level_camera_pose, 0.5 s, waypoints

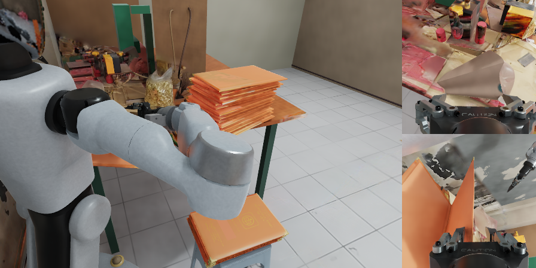R -261 413 802, -78 23 58, 1 -93 37, 39. L -696 322 1120, 42 82 40, 72 -3 -69, 101. Camera 590, 1 52 85, 100 -1 0
R435603450422523558501407537039 L326581530542582540572497431101

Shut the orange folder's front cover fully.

R434616440422522558502407537038
